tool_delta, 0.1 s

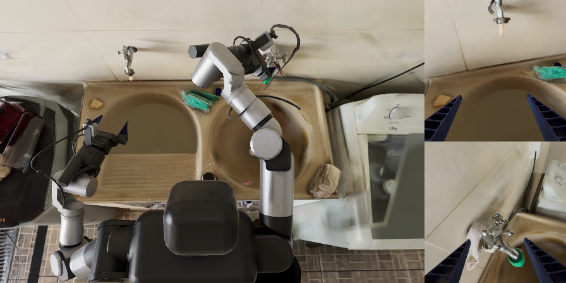R 202 775 547, 73 47 49, 49 15 -86, 84. L -369 940 379, 24 28 93, 97 -2 -25, 103. Camera 1128, 1 95 30, 100 -1 0

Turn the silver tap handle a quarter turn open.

R500501509500500500499
